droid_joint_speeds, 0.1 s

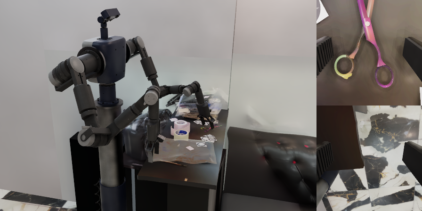R joints -57 64 88 -104 34 134 12, 457 -403 128, -2 2 -100, 1 -100 -2, 74. L joints -117 -101 127 -78 15 107 -89, 584 298 20, 21 31 -93, 83 -55 1, 75. Camera 944 -1676 892, -32 88 -34, 94 34 0

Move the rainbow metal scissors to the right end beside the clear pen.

[0.00, 0.00, 0.00, 0.00, 0.00, 0.00, 0.00, 0.01, -0.01, 0.19, 0.18, -0.10, -0.24, -0.01, -0.11, 0.06]
